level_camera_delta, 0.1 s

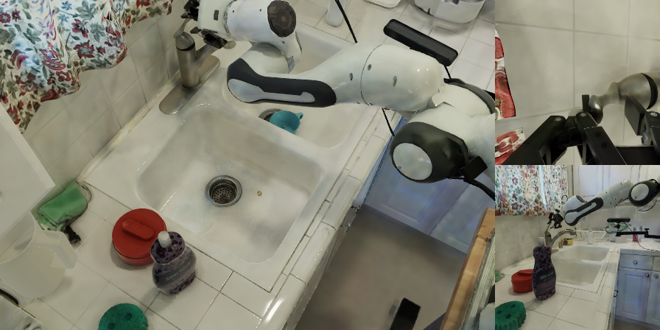R -142 759 933, -61 52 60, 45 85 -27, 40. Camera 1007, 0 83 55, 100 0 0

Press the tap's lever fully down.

R516519498499501498501
